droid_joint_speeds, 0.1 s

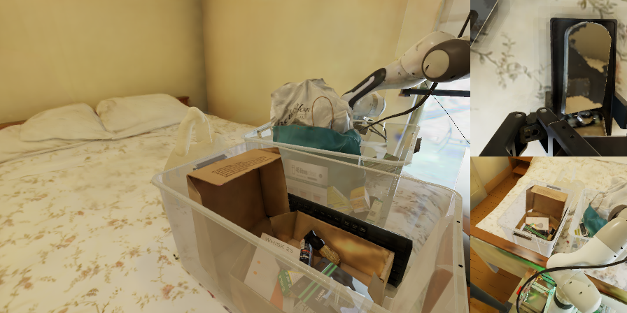R joints -24 51 -10 -81 21 132 35, 634 -367 -27, 9 9 -99, 97 20 11, 61. Camera 176 765 449, 69 -59 -41, -66 -75 -2

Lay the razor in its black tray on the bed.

[0.00, 0.00, 0.01, 0.00, -0.01, 0.01, 0.02, 0.16]
